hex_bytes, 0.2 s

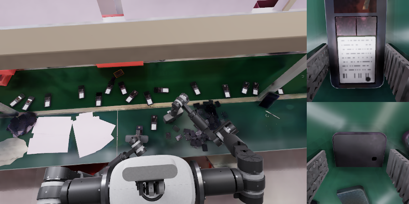R 123 1295 427, -1 100 0, 86 0 50, 57. L -123 1297 294, 2 96 28, 100 0 -5, 49. Camera 1316, -1 91 41, 100 1 0

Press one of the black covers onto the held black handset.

7F37FD82C8008008004A0800800800800800800E90
